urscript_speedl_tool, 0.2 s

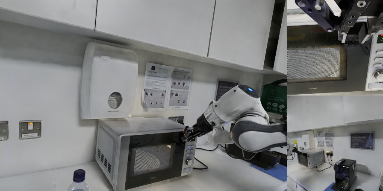R 222 245 779, -37 72 58, 87 6 49, 28. Camera 490, 1 9 100, 99 -11 0

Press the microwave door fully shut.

speedl(in_tool([0.018, 0.002, -0.087, 0.00, 0.00, 0.00]), a=5)
rq_move(54)
